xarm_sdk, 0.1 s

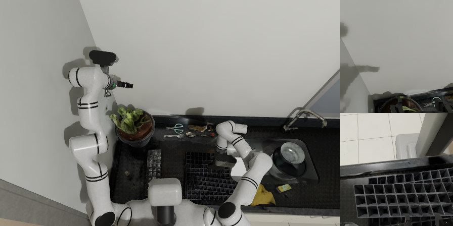R 268 -253 157, -36 4 -93, 8 100 1, 46. L 520 220 592, 61 -9 -79, -15 -99 0, 62. Camera -91 -10 1283, 56 2 -83, 3 -100 0
right.set_servo_cartesian([268.4, -253.0, 156.7, 179.4, -21.5, 175.8])
right.set_gripper_position(628)
left.set_servo_cartesian([519.7, 219.9, 592.5, -179.9, -38.2, -8.9])
left.set_gripper_position(850)

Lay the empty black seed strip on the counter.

right.set_servo_cartesian([247.1, -254.2, 138.2, 179.1, -21.6, 175.9])
right.set_gripper_position(622)
